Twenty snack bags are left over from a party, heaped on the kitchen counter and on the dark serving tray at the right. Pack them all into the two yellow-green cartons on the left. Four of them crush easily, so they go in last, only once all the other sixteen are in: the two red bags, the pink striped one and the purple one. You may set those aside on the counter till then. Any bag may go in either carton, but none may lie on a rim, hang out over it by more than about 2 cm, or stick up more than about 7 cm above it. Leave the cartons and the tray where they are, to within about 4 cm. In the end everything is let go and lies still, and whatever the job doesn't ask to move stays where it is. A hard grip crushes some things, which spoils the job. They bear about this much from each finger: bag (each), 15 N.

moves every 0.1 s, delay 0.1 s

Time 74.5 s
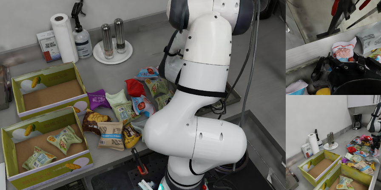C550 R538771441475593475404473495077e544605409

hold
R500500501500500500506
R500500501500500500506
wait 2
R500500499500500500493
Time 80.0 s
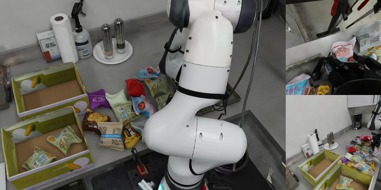C550 R539764442474594477404472495076e543601406

R499472494
R499484493497500499500
R499491493497500498500
R499494494497501498500
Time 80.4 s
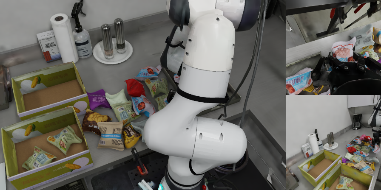C550 R539757442474594477404472494076e543595401

R499494496497501498500
R499493497
R499494499
R500496500
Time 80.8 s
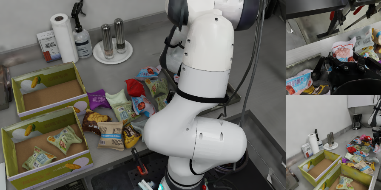C550 R538756441475594475404473495076e542595400

R500498500
hold
hold
hold
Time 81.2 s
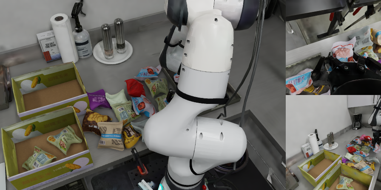C550 R538755441475594475404473496076e541593399

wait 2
R495491501
R489481502
R466471505
R446464508
R425465510
R413469510
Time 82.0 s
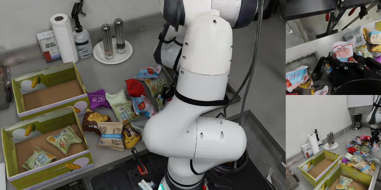C550 R529749443475593474404473496076e537590395

R408474510
R408478510
R409479513
R409480516
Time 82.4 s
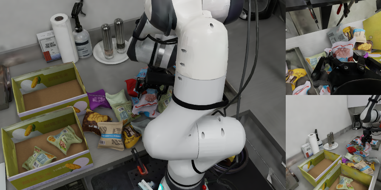C550 R502741446477594475403475494076e528587391

R408480518500502503500
R407481519500502503500
R406483519499502503500
R405486519498502502500
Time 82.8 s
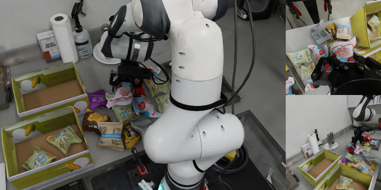C550 R475733449477594476403475493076e520587389

R405489520498502502500
R405491521
R405492522
R404493522
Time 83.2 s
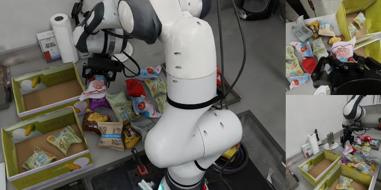C550 R447726453476594476404474494076e512589390

R403493523
R402494523
R402499522
R402504522
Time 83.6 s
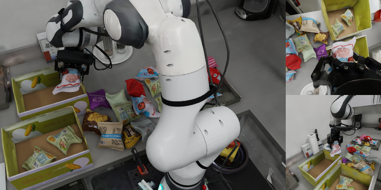C550 R420719457476594477404474494076e503597394

R412524517
R422543513
R442565507
R458578503
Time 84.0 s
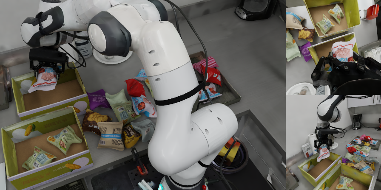C550 R396722458476594476404474494076e491609399

R472585501
R479586500
R483584499
R484582497
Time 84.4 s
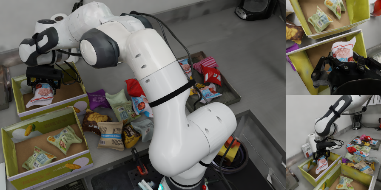C550 R390744455477594474403475495076e483624404

R485570498
R486559500502501503500
R489540504502501503512
R491524507502500503512
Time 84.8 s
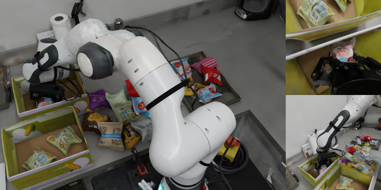C550 R387762452477594474403475496077e479636405

R493514509501500502510
R494509509
R496510507
R497512504
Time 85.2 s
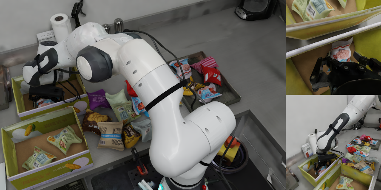C550 R386764453476594475403474496088e479639405

R499512502
R499509501
R498504501
R498500501
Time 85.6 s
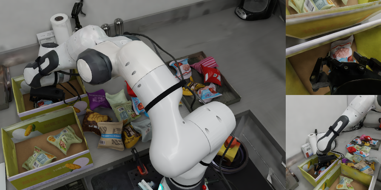C550 R386767453476594475403474496088e478642406

R498497500
R500497500
R500498499
R501498498
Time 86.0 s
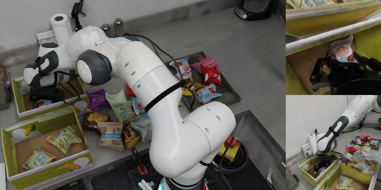C550 R385767454476594475404474495088e478643406

R501498498
R501499498
R501499498
R502499499
R502499499
R502499499
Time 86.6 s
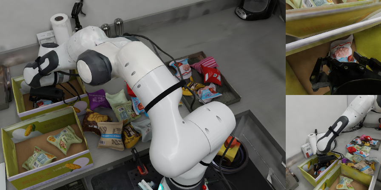C550 R385767454475594475404473496088e478642406

R502499499
R502499499
R502499499
R502499499
R501498499
R501498499
R501498500
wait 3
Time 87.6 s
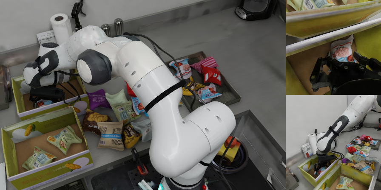C550 R385767454475594475404474496088e478642406

hold
hold
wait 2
R500488500
R500475500
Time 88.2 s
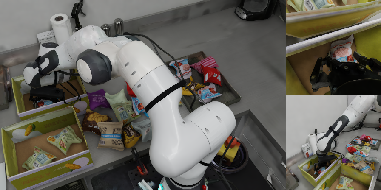C550 R385767454476594475404474495088e478641405

R502450501
R506429501
R521416504
R536411507500500499500
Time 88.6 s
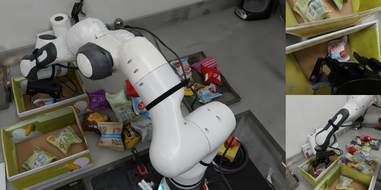C550 R384754455474594476404472494088e480633404

R559426513501499500500
R576442517502497500500
R588469520502495501500
R593488521502494501500
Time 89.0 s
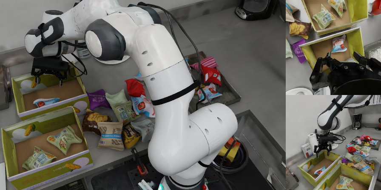C550 R400732463474594478404472493088e491614403

R591502522503494502500
R587509524504494503500
R582512527505494503500
R579512529506494503500
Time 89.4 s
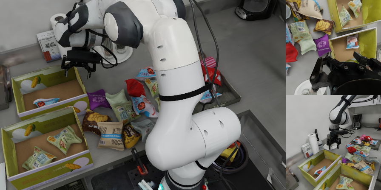C550 R430732471475594478405472487088e504605404

R578511531506494504500
R578510533506494504500
R578510535507494504500
R578510537507494503500
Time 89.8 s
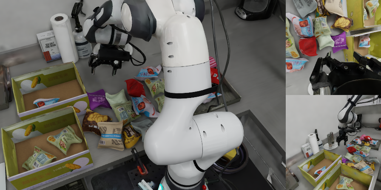C550 R457736480474595480406470481088e515603407

R577511538507494503500
R576512539507493503500
R575513540507493503500
R575516541506493503500
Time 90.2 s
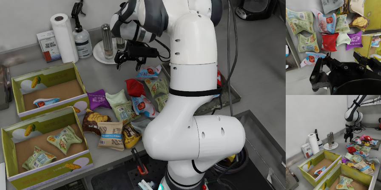C550 R485739489473595484408469474088e526604409

R575519544506493503500
R576521547506493503500
R577521548505492503500
R578522549505492503500
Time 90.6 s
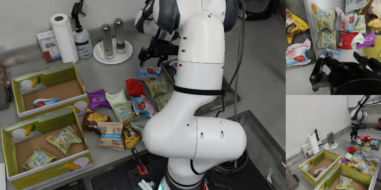C550 R511742498471595489410469468088e536607412

R579522550505492502500
R580523550505492502500
R578523549504492502500
R575524549504493502500
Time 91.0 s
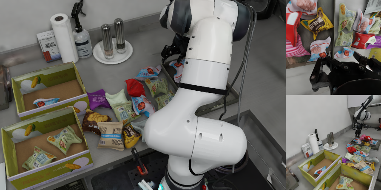C550 R537745508469595491413468462088e547616416

R561522543504494501500
R548521538503495501500
R527517528502496500500
R513514522501496499500
